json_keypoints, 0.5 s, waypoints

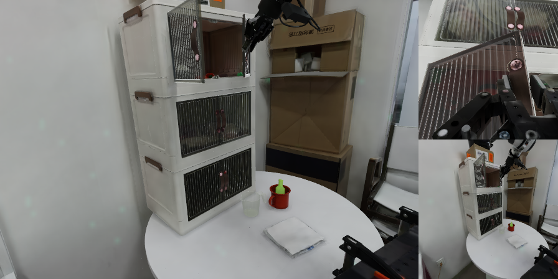R 669 -15 676, 59 19 -78, -32 95 0, 28. Camera 4 493 601, 86 -43 -28, -47 -88 -6
{"arm": {"points": [598.5, -38.7, 770.0, 677.1, -38.2, 676.2, 661.9, 7.5, 676.0]}}

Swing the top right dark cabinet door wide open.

{"arm": {"points": [579.8, -128.6, 768.7, 643.2, -87.6, 674.9, 630.2, -72.4, 674.9]}}
